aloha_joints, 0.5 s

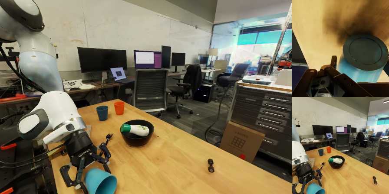R joints 46 62 -25 -146 70 202 44, 351 -185 29, 13 -70 -71, 98 19 0, 72. Camera 281 -483 407, 63 71 -32, 75 -66 1
[0.806, 1.080, -0.444, -2.544, 1.222, 3.518, 0.771, 0.87]

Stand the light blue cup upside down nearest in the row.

[0.806, 1.096, -0.440, -2.531, 1.224, 3.520, 0.779, 0.30]
